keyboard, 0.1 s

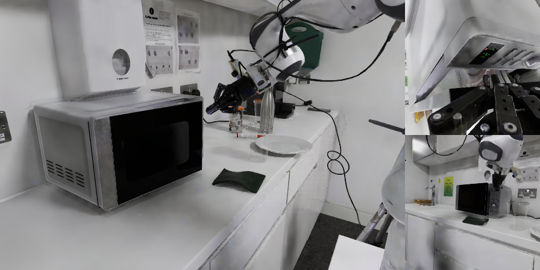R 24 183 909, -85 53 -4, 50 82 28, 0. Camera 395, 0 29 96, 100 0 0

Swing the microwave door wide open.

> a5 r4 w1 q5
